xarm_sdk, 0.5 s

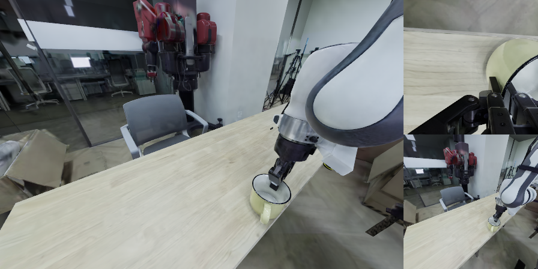R 438 9 63, -1 9 -100, -2 100 9, 10. Camera 368 340 393, 68 -53 -50, -62 -79 -1
arm.set_servo_cartesian([437.9, 9.0, 63.2, 174.7, -0.3, -178.9])
arm.set_gripper_position(97)

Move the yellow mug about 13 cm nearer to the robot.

arm.set_servo_cartesian([438.4, 10.3, 83.4, 175.1, 0.0, -179.2])
arm.set_gripper_position(437)
